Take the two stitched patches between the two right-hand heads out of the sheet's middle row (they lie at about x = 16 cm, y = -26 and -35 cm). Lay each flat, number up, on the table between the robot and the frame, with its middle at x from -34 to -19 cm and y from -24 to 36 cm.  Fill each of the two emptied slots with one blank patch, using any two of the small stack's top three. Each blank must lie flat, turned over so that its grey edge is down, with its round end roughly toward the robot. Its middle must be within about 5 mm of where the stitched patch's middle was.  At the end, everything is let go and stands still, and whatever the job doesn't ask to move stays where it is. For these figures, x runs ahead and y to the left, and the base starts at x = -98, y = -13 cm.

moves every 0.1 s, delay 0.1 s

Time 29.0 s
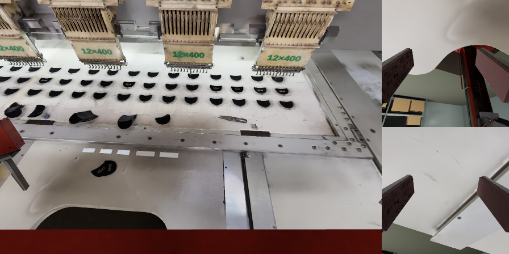C552 R626615286507597476590505543068e666521259 L387616288522586454590500545067e335535269 E500552

B518496502
B518496502
B518495502
B518495502
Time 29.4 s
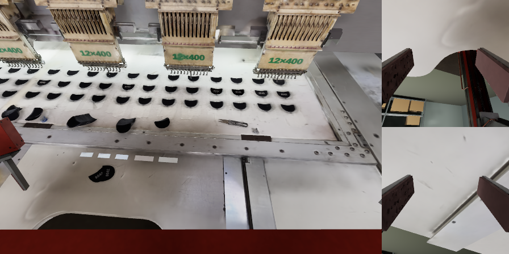C551 R625616284506597476590505542068e665522257 L386617289522586454590500544067e334536269 E500552

B518495502
B518496502
B518496502
B518496503
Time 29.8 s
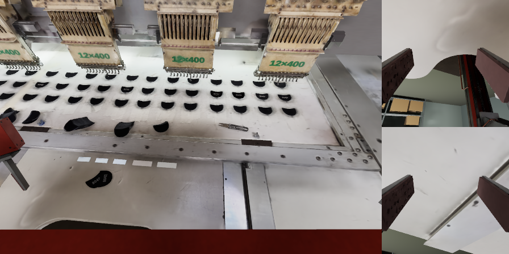C552 R626615285507597476590505544068e666520259 L387615287522586455589500545067e335534267 E500552

B518496503
B518495502
B518495502
B518495502
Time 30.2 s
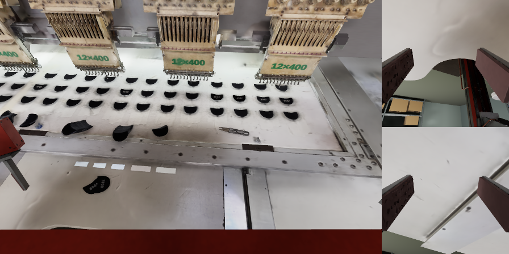C551 R621617285506597476590505543068e661522258 L382617287522586454590500544067e330537268 E500552

B518496502
B518496502
B518496503
B518496503
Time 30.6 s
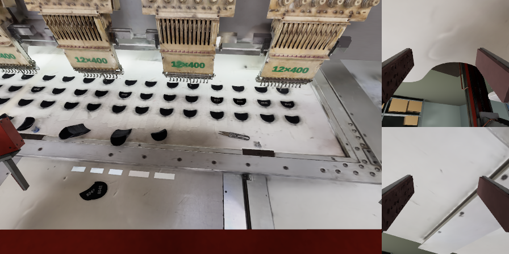C552 R621616291506597476590505543068e661522263 L382617295522586454590500544067e330536275 E500552

B513496502
B509497501
hold
hold
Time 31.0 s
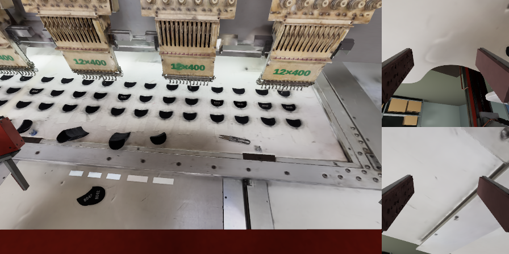C552 R625614288507597476590505544068e666520262 L386615288523586455589500545067e335534267 E500552

hold
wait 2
R501499509502501499500e498499504
R503498536507504495500e491495517
R501497569514506490500e480492536
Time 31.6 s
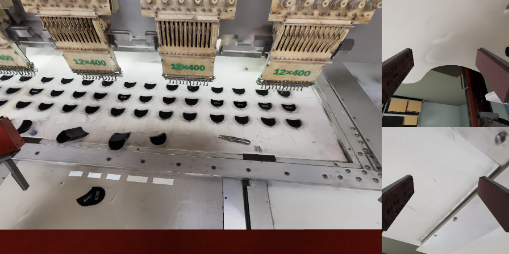C552 R626613294509598480591500541068e662519267 L386615288523586455589500545067e335534267 E500552

R491496596521507488500e469493552
R473495614525508490500e458500562
R450496623527508495500e448509567
R423500618527508501500e439519567
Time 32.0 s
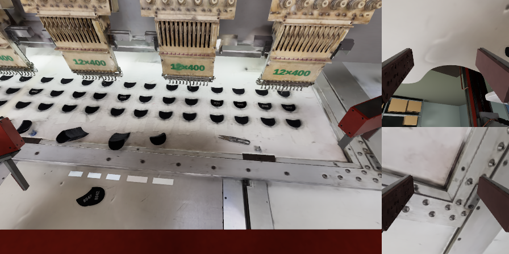C551 R615615340523596514594475522068e646524286 L386619290522586454590500544067e334538270 E500552

R404504603525508508500e435529560
R393510582520507513500e434536550
R394514560515508515500e436539538
R406516539511508515500e443537527
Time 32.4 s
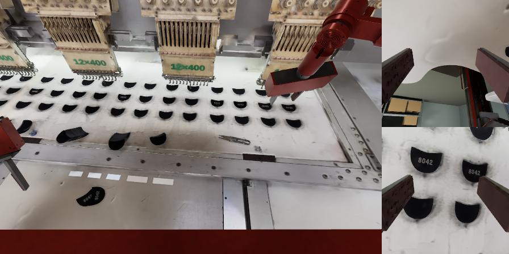C551 R572618379511590542599487501068e621536308 L386619289522586454590500544067e334538270 E500552

R428515521506506513500e458529516
R457510509502503507500e474517508
R484504502e490507503
R497500500
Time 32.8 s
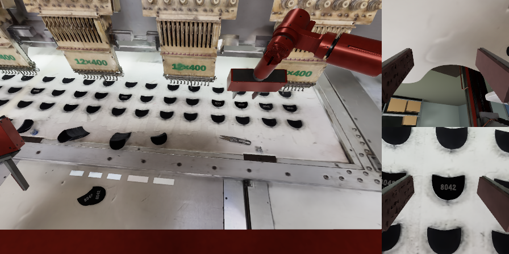C551 R551622385503588547600500495068e607545314 L386619289522586454590500544067e334538270 E500552

hold
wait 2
R502510506e499507501
R506529517e496519503
R507533518500501500500e495520503
